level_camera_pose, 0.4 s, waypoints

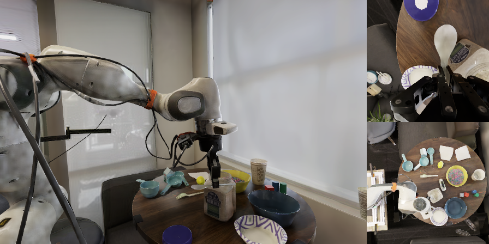R 102 248 579, 11 99 0, 0 -1 100, 10. Camera 409, 0 7 100, 100 2 0
R526562395511599500500499600010

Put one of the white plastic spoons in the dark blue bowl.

R560555398526595515451500587000
